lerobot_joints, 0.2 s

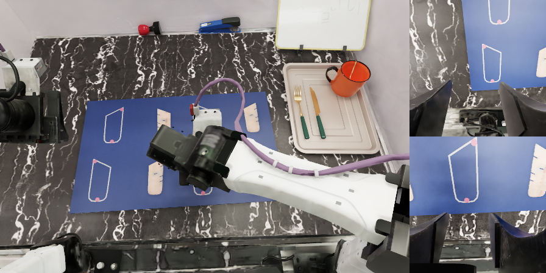R joints 64 103 86 -61 25 59, 199 4 113, 46 -2 -89, 3 -100 4, 54. L joints 10 71 74 -64 5 8, 253 341 203, 48 0 -88, 1 -100 0, 60. Camera 2 -1 702, 44 2 -90, 2 -100 -1
{"right_j1.pos": 64.1, "right_j2.pos": 103.1, "right_j3.pos": 85.9, "right_j4.pos": -60.9, "right_j5.pos": 24.9, "right_j6.pos": 59.3, "right_grip.pos": 60, "left_j1.pos": 10.2, "left_j2.pos": 70.6, "left_j3.pos": 73.5, "left_j4.pos": -64.0, "left_j5.pos": 4.7, "left_j6.pos": 7.8, "left_grip.pos": 66}

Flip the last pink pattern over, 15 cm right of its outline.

{"right_j1.pos": 60.4, "right_j2.pos": 93.8, "right_j3.pos": 78.6, "right_j4.pos": -59.3, "right_j5.pos": 23.3, "right_j6.pos": 53.7, "right_grip.pos": 60, "left_j1.pos": 10.2, "left_j2.pos": 70.6, "left_j3.pos": 73.5, "left_j4.pos": -64.0, "left_j5.pos": 4.7, "left_j6.pos": 7.8, "left_grip.pos": 66}
